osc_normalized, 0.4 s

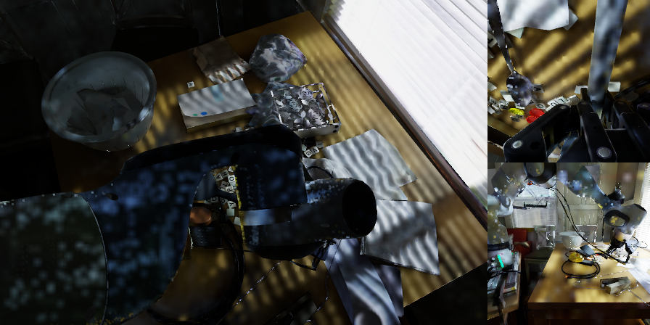R 635 -219 56, 0 47 -88, -95 -28 -15, 19. Camera 439 -352 749, 34 30 -89, 65 -76 -1

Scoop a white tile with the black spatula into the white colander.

[0.121, -0.267, 0.156, -0.275, -0.025, -0.102, 1.00]
